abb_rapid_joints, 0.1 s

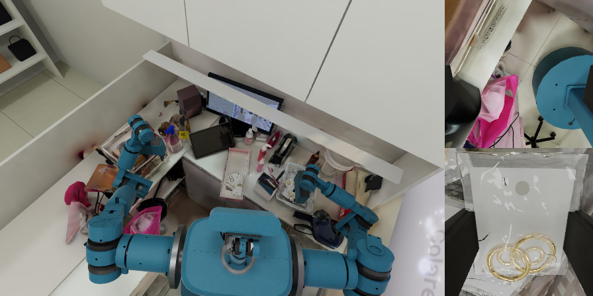R joints 142 -66 27 102 57 -106 -24, 407 -334 54, -1 -3 -100, -100 1 1, 47. L joints -132 -79 114 -114 -42 141 -46, 470 405 230, 4 -3 -100, -2 -100 3, 72. Camera -110 48 1288, 53 2 -85, 8 -100 2
T_ROB_R: MoveAbsJ [142.2,-66.2,26.6,102.2,57.1,-106.2,-23.7], vmax, fine, tool0;
T_ROB_R: g_MoveTo 47.1;
T_ROB_L: MoveAbsJ [-131.8,-78.9,113.5,-114.3,-41.9,141.1,-45.9], vmax, fine, tool0;
T_ROB_L: g_MoveTo 72.0;

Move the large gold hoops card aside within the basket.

T_ROB_R: g_MoveTo 45.8;
